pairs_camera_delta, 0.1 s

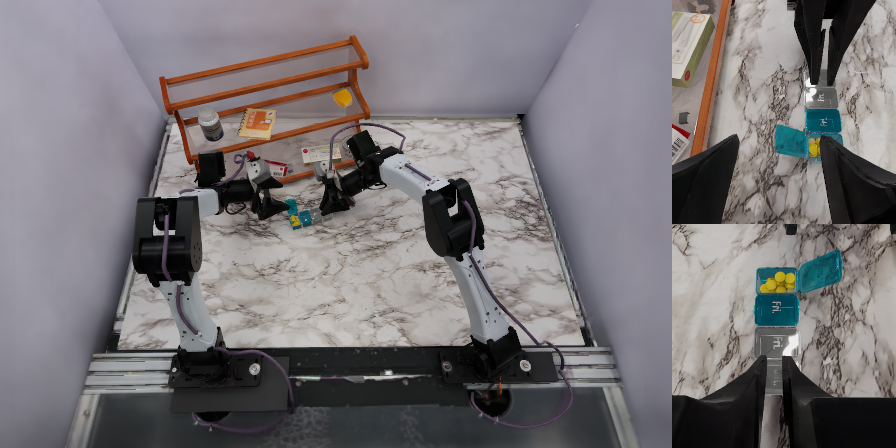R -34 -42 1077, -85 45 28, -30 -84 45, 15. L -140 -75 1046, 92 -12 37, 30 83 -46, 67. Camera 962, 1 -49 -87

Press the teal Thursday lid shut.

R: position x=+2 y=+3 z=+4 rotation rx=-0.5 ry=+0.8 rz=-0.4 grip=-1 | L: position x=+2 y=+2 z=+4 rotation rx=+0.0 ry=-0.4 rz=+0.2 grip=-12
